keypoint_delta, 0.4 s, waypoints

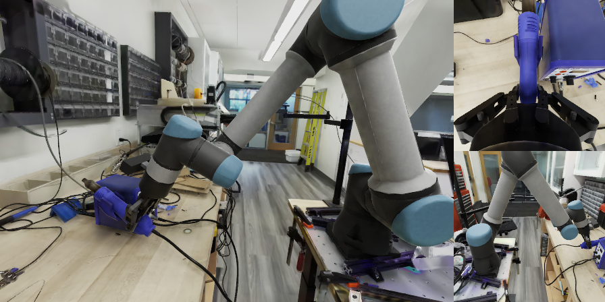R -217 300 494, -44 89 12, 27 0 96, 36. Camera 375, 1 20 98, 100 -6 0

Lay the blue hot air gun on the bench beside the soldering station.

R500488500508500536489500467
